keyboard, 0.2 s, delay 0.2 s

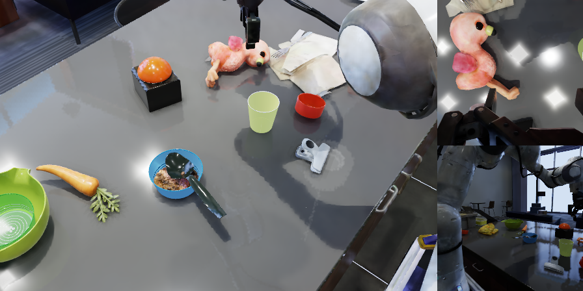R 67 556 853, 2 98 21, 11 21 -97, 84. Camera 760, 0 74 67, 100 0 0

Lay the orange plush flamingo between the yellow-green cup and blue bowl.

> d2 f19 w30 i2 q4
